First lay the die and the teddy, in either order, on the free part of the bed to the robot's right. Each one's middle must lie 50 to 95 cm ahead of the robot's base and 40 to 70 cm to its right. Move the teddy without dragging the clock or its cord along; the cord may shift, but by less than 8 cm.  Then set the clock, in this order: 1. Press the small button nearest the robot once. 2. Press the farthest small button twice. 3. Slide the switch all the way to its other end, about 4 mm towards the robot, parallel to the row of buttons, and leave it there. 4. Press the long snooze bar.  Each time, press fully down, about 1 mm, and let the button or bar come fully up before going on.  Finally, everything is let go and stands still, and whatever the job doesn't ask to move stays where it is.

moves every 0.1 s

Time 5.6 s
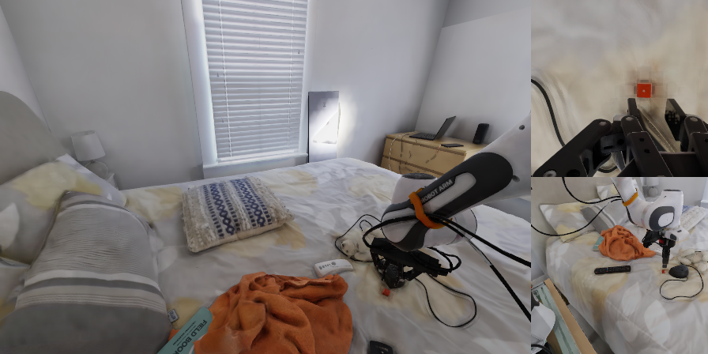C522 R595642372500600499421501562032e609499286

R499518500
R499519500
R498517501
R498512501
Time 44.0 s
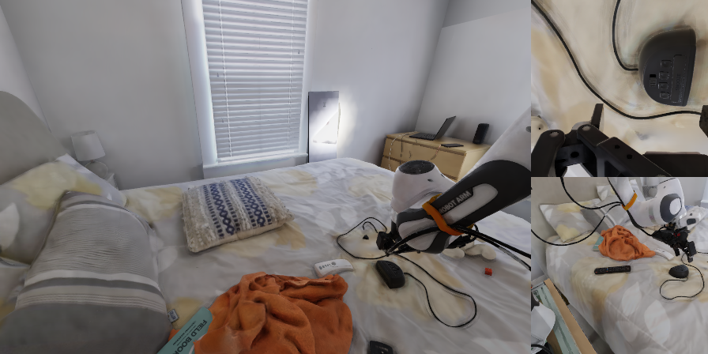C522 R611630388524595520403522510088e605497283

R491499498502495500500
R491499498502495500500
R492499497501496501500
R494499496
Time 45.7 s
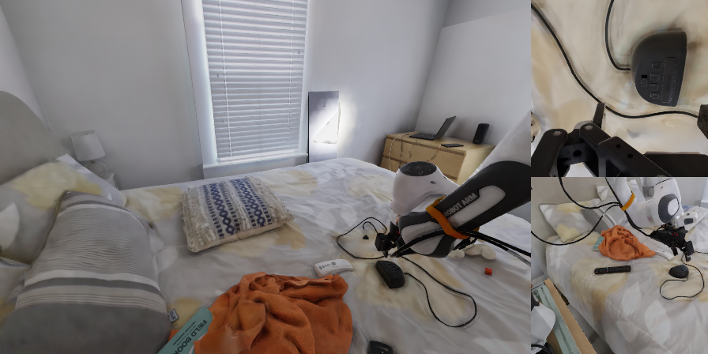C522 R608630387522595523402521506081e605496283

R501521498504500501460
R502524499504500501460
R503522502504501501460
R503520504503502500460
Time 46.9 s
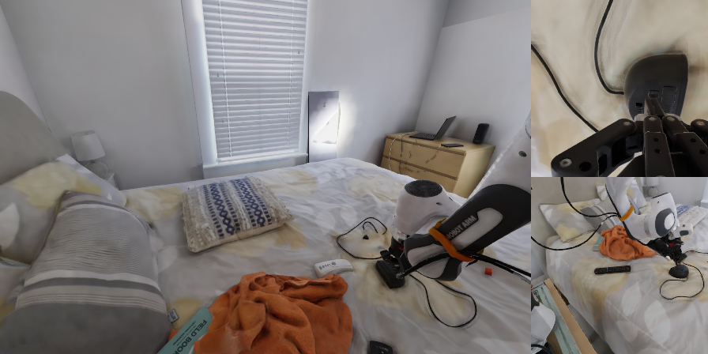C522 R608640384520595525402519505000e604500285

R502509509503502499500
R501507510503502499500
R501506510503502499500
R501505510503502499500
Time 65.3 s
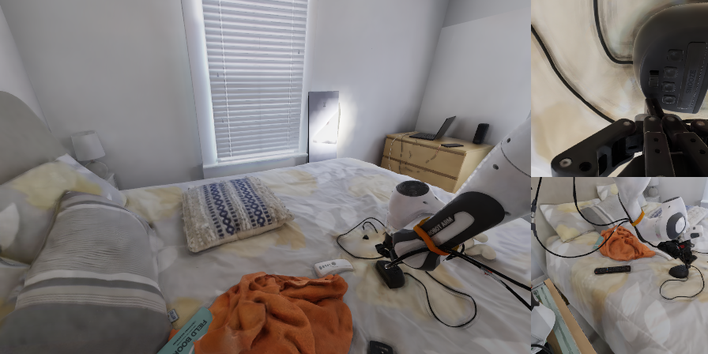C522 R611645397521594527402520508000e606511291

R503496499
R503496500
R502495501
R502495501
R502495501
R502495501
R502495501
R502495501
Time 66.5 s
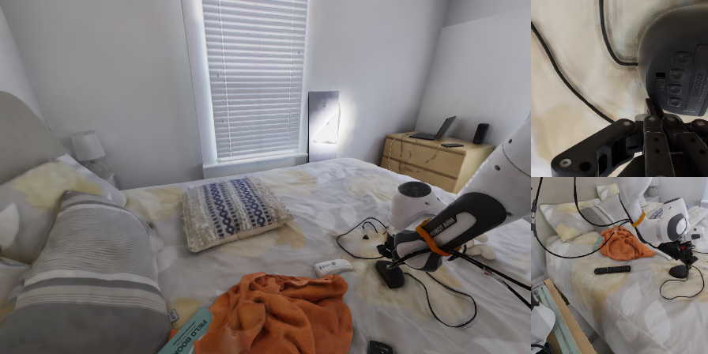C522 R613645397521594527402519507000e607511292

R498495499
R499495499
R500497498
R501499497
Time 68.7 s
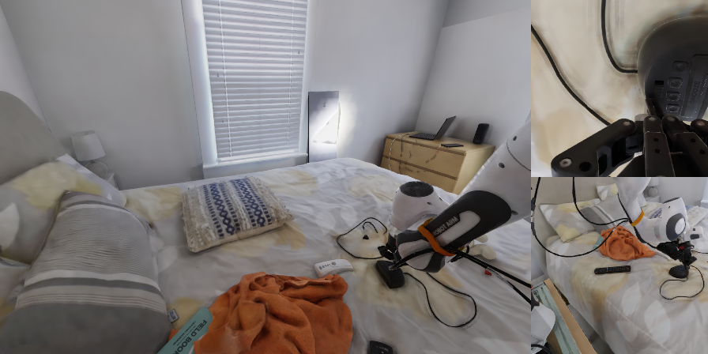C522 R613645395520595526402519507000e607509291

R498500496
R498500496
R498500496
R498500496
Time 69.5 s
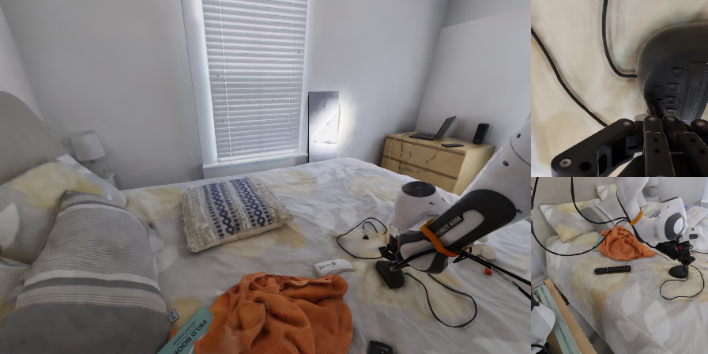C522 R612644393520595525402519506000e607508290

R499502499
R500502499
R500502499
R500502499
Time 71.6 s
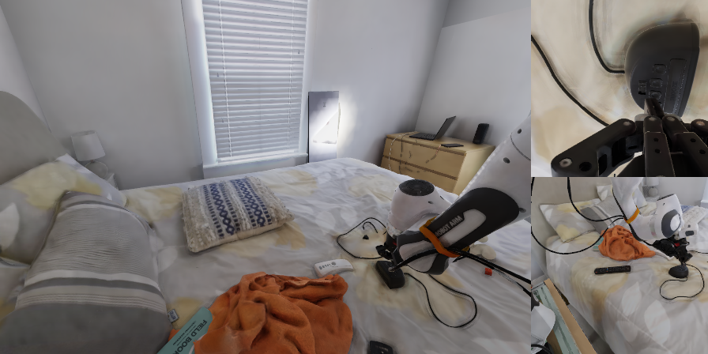C522 R608642392520594527402519506000e605505289

R489491503
R492492504
R494493505
R497494505
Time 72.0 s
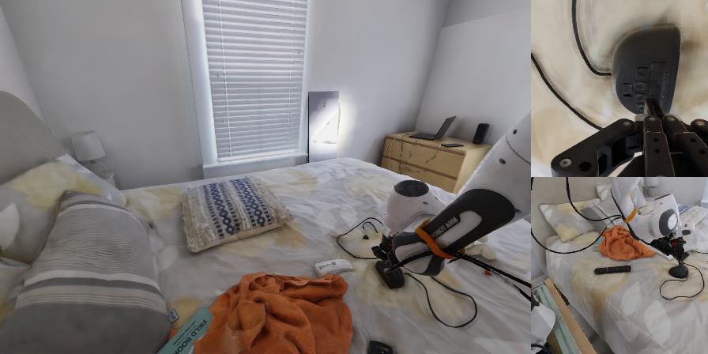C522 R605642391519594527402518506000e603505288

R500496506
R501497506
R502498507
R502497507
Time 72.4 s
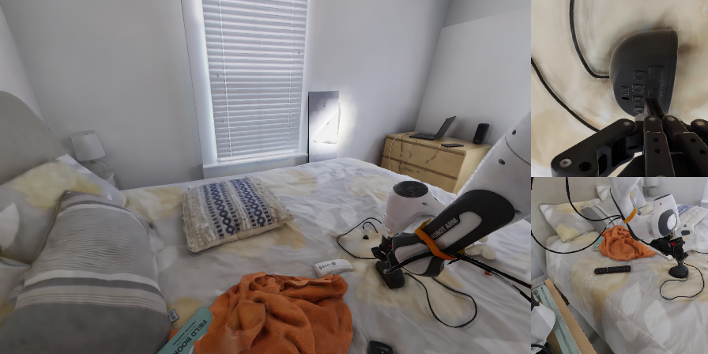C522 R604642390519594526402518506000e603505288

R502496508
R501496509
R501496509
R501496509
R501496509
R501496508
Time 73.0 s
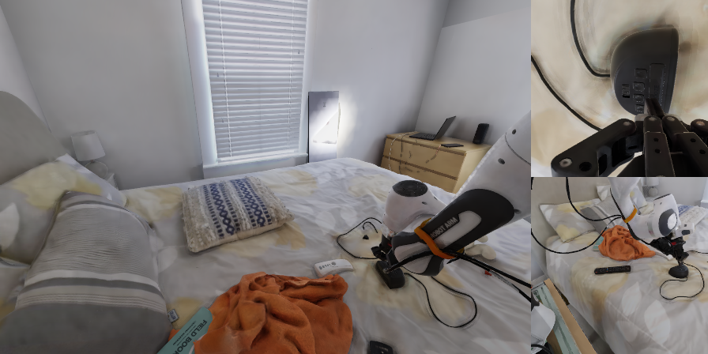C522 R605642391520594526402519507000e603505288

R501498507
R501500504
R501502502
R501503501
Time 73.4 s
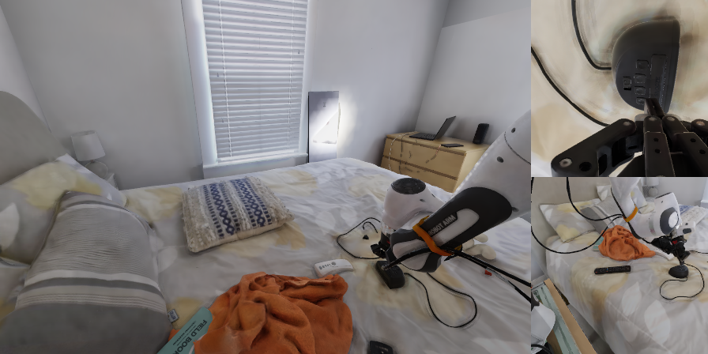C522 R605641392520594527402519507000e603506288

R500502500
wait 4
R500501500
R500503499
R499505499
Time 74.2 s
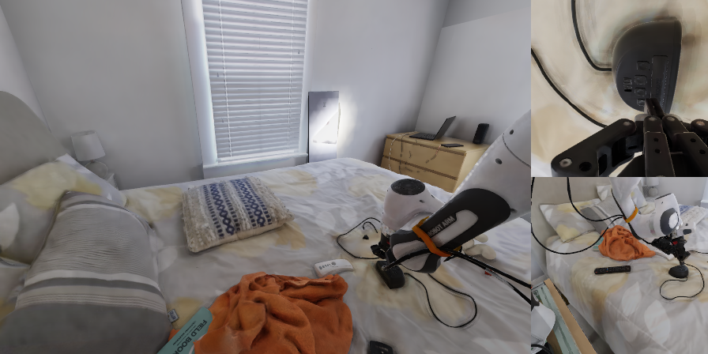C522 R605642392521594526402519507000e603506288

R499507499
R499508498
R498509498
R498509498
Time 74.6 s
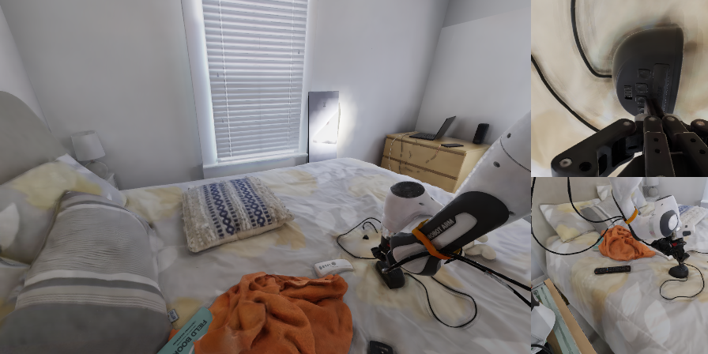C522 R605644391521594525402520507000e603507289

R498508498
R497506499
R497505499
R497505499
R497505499
R497505499
R497505499
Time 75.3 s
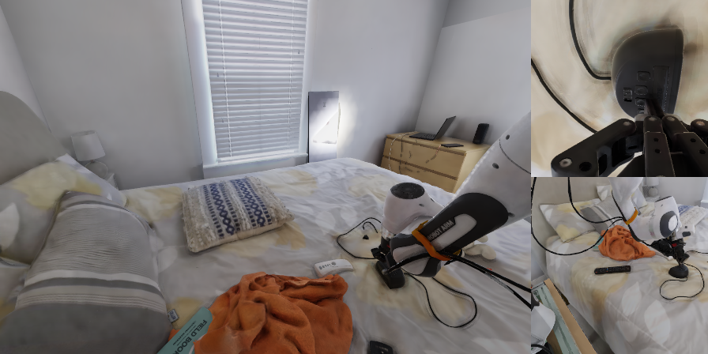C522 R605644392521594526402520507000e603507289

R498505499
R499505498
R499505497
R500504496
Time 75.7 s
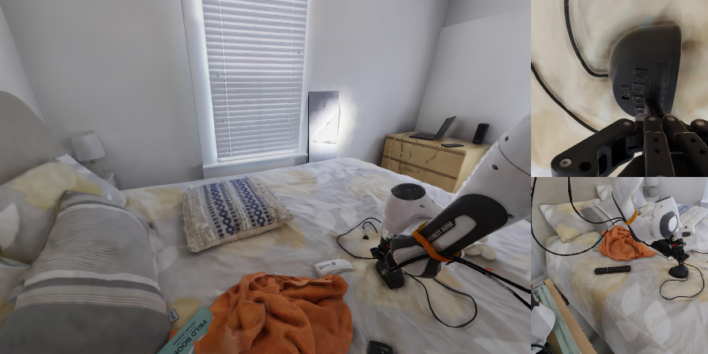C522 R605644392520594527402519507000e603508289

R500504496
R500504496
R500504496
R500498498
R500493499
R500486500
R500479501
R500471501
R500464502
R502459500
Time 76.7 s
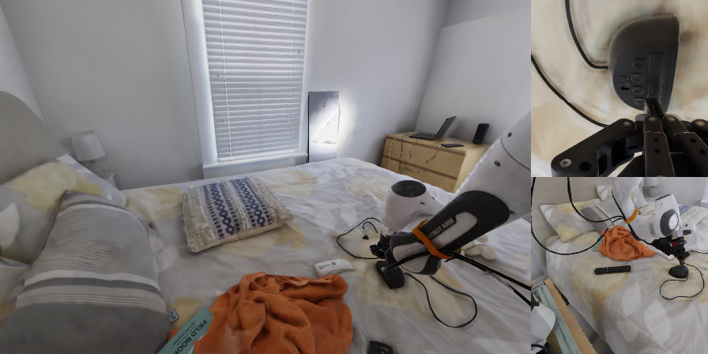C522 R604641394520594529402518507000e603506289

R504458497
R505465494497500499500
R505474492497499499500
R504481491497499499500
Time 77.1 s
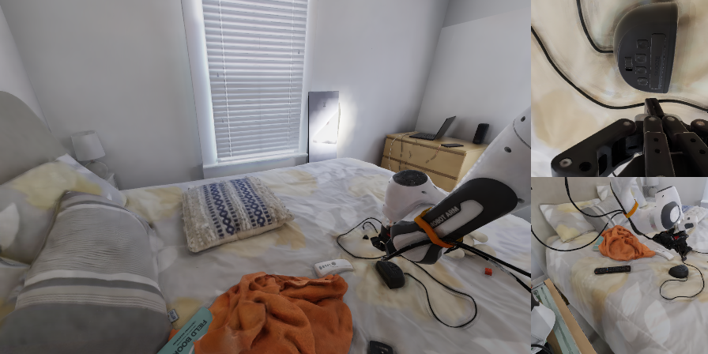C522 R605635395520594529402518509000e604503287

R504485491497499499500
R503486492497499499500
R503485493497498499500
R502485494497498499500
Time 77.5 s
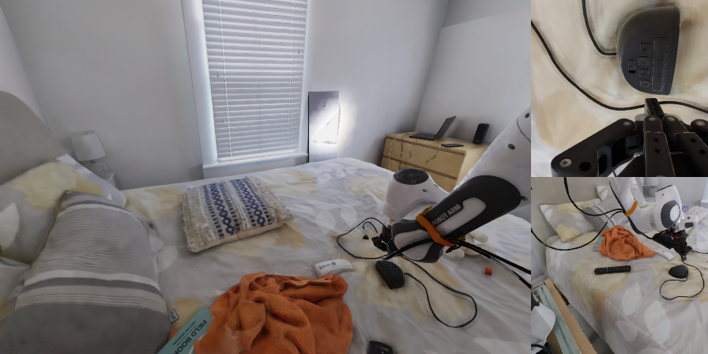C522 R605634394521594528402519508000e604502286

R501488495
R500493496
R499499498
R500503499
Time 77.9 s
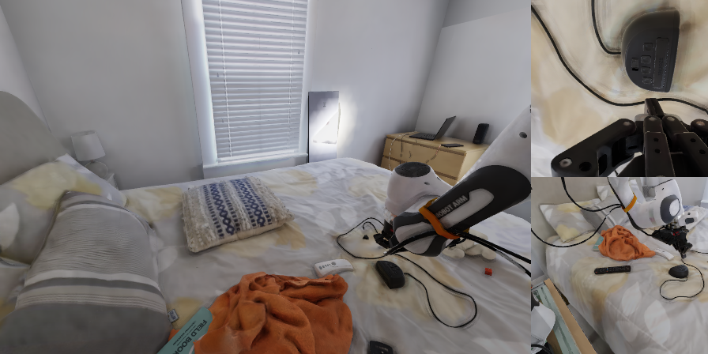C522 R605630392521594526402520507000e605499284

R500505501
R501504502
R500502504
R500502504
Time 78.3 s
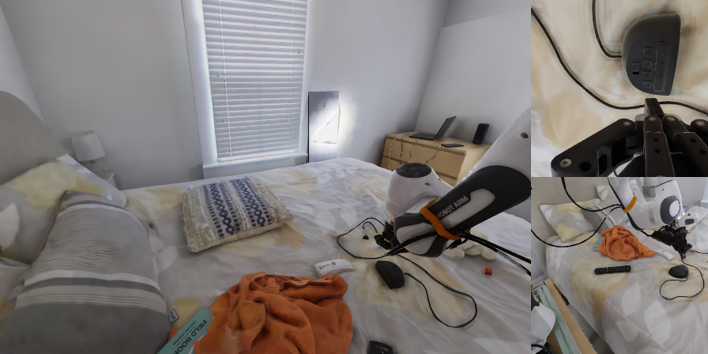C522 R606631392521594526402520507000e605499285

R499502504
R499502504
R499502504
R499502504
R500492501501500500540
R501483497501500500540
R503469491501500500540
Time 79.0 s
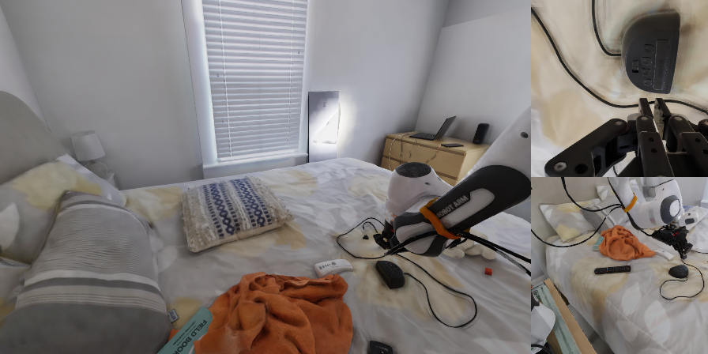C522 R605630392520594526402519507015e605498284

R505456484501500500540
R508446476500500500540
R511440469499500499540
R511443466498501499540
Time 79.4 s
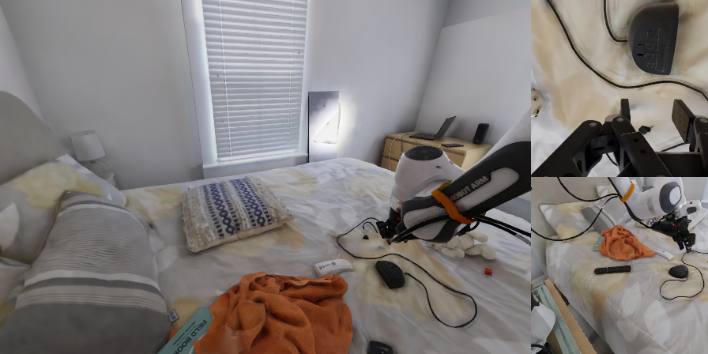C522 R606617391520594528402518507049e607491279

R510448465498501499540
R507465470498500499534
R505479475498500499526
R503491480498500499517
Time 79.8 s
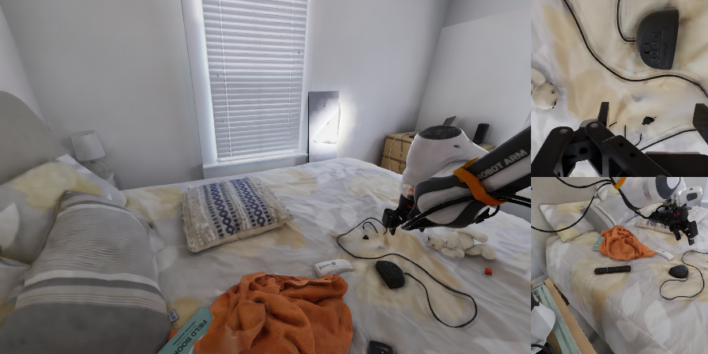C522 R608607387519594528402518507083e610483272

R503496485498500498509
R502497487
R502496489
R502495491
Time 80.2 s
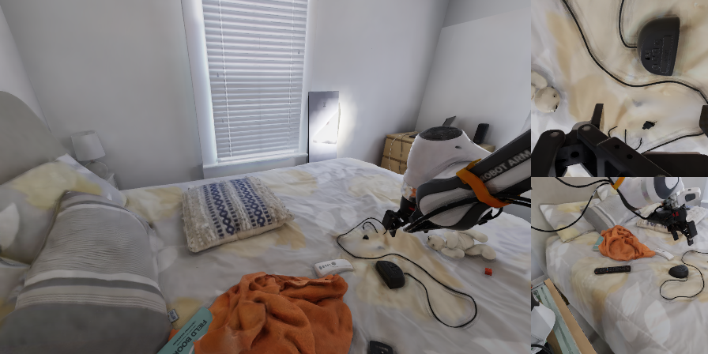C522 R608608385520594527402519506088e610482271

R502495493
R502496496
R501498498
hold
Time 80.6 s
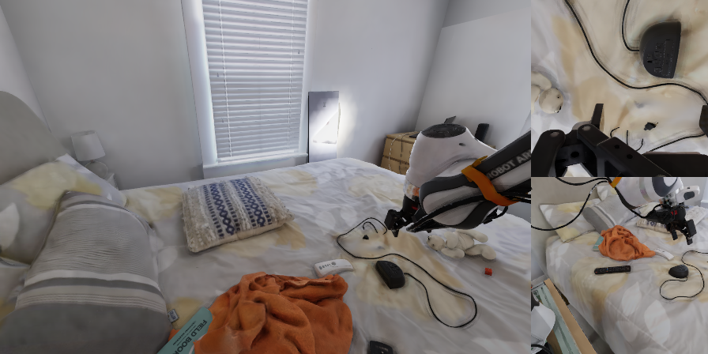C522 R609606383521594526402520506088e610481269

hold
R499502502
R499501502
R499501502
R499501502
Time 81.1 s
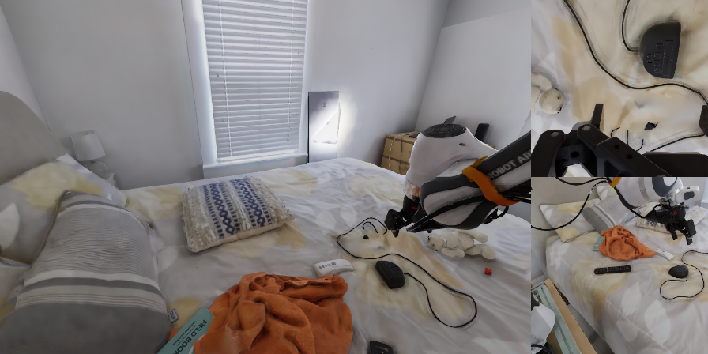C522 R609606383521594526402520507088e610481269

R500501502
R500501502
R500501502
R500501502
R500501502
R500501502
R500501502
R500501502
R500501502
R500501502
R500501502
R500501502
hold
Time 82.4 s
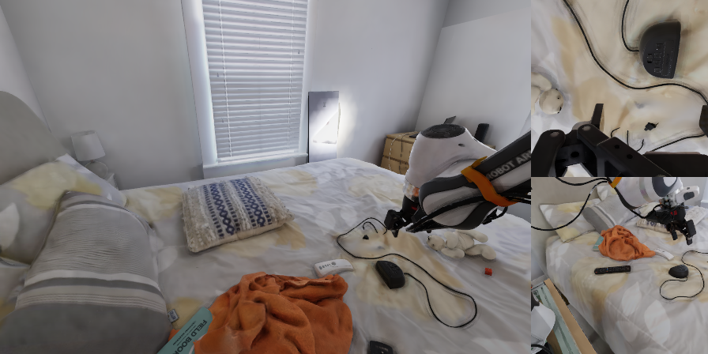C522 R609606383521594526402520507088e610481270

done
